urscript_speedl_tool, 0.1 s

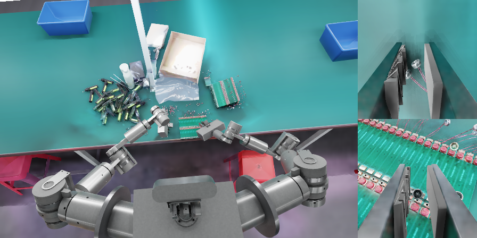R 124 1326 647, -40 63 66, 86 1 52, 13. L -108 1365 614, 18 98 1, 2 0 -100, 13. Camera 1381, -2 89 46, 100 2 0

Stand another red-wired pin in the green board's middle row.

speedl(in_tool([0.000, 0.000, 0.000, 0.00, 0.00, 0.00]), a=5) # right
rq_move(223) # right
speedl(in_tool([0.000, 0.000, 0.000, 0.00, 0.00, 0.00]), a=5) # left
rq_move(242) # left
